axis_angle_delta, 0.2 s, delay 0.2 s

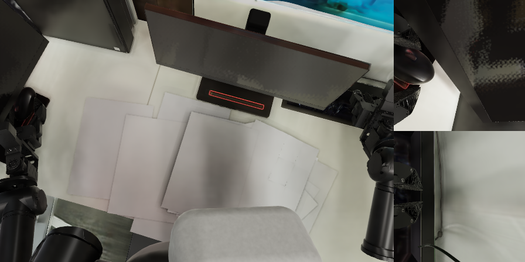R 579 -336 83, 71 -4 -71, -5 -100 0, 19. L 352 632 31, 82 43 -37, 46 -89 0, 64. Camera 146 54 1129, 21 5 -98, 22 -98 0

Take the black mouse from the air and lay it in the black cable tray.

right position: -2.5 0.3 0.9; rotation: 0.09 1.00 0.00 0.5; gripper: 3.8
left position: -0.3 -1.3 1.3; rotation: 0.29 -0.94 0.19 0.6; gripper: 4.5
